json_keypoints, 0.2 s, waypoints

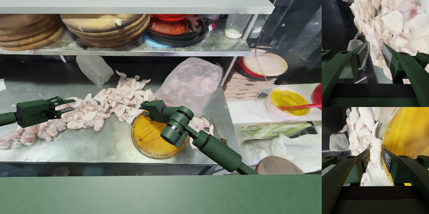R 553 90 76, 50 50 -71, -50 -50 -71, 31. L 569 454 110, 68 -41 -61, -52 31 -79, 37. Base. Head 0 55. Camera 113 1 742, 57 0 -82, -1 -100 0
{"right": {"points": [492.5, 30.6, 161.1, 565.5, 103.1, 94.4, 540.1, 77.5, 58.3]}, "left": {"points": [487.5, 502.8, 183.8, 553.9, 462.4, 88.0, 583.6, 444.7, 132.8]}, "base": [0.0, 0.0, 0.000], "head": [-0.001, 0.958]}

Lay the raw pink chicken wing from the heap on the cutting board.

{"right": {"points": [492.0, 30.4, 159.0, 564.7, 102.6, 91.7, 539.7, 77.3, 56.2]}, "left": {"points": [487.5, 502.7, 183.2, 553.2, 462.6, 86.5, 584.1, 444.2, 133.0]}, "base": [-0.4, 0.9, -0.001]}
